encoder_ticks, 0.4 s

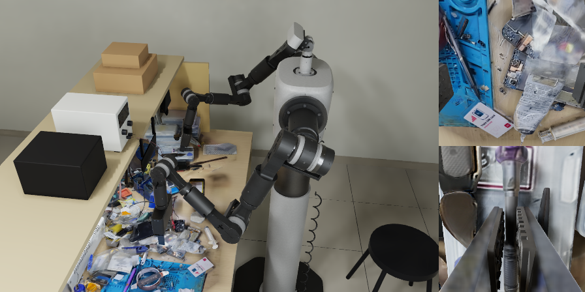R joints -52 73 51 -88 30 95 26, 560 -218 55, 24 5 -97, 20 -98 0, 8. L joints -111 -90 103 -109 -4 131 -15, 482 439 118, -1 2 -100, 0 -100 -2, 80. Camera 111 1552 1314, 12 -82 -56, -99 -14 0
1457,2880,2623,1045,2388,3131,2345,8,780,1022,3216,808,1998,3533,1883,80

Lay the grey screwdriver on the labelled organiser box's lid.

1457,2880,2623,1045,2388,3131,2345,23,791,1021,3241,793,1991,3535,1910,80
